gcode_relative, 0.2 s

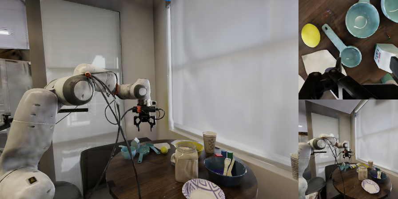R 570 319 146, 2 2 -100, -84 55 0, 80. Camera 167 -556 418, 45 89 -6, 89 -45 -3

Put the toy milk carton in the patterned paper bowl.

G91 G1 X-13.5 Y25.3 Z-4.2 A-0.2 B0.1 C0.0 S80.2
